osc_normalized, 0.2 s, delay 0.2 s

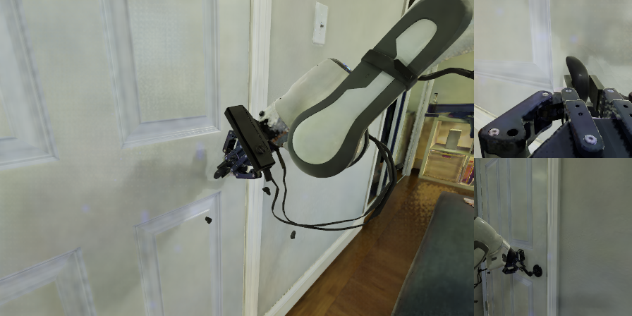R 790 141 143, 72 14 -68, 69 -10 71, 20. Camera 392 528 358, 64 -70 -31, -73 -68 1

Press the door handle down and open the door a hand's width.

[-0.003, 0.008, -0.109, -0.208, 0.039, 0.193, 1.00]
